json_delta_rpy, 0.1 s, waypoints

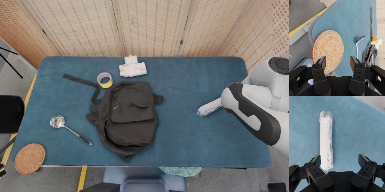R 532 -389 199, 7 -12 -99, -84 -55 1, 79. L 126 670 98, 68 -38 -63, 54 -33 78, 51. Camera 216 2 888, 41 5 -91, 10 -99 -1

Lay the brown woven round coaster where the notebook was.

{"right": {"position": {"x": -0.9, "y": 0.2, "z": 0.3}, "rotation": {"roll": 0.2, "pitch": -0.2, "yaw": 0.5}}, "left": {"position": {"x": -43.3, "y": 8.1, "z": -44.4}, "rotation": {"roll": -8.7, "pitch": -12.1, "yaw": -1.0}}}
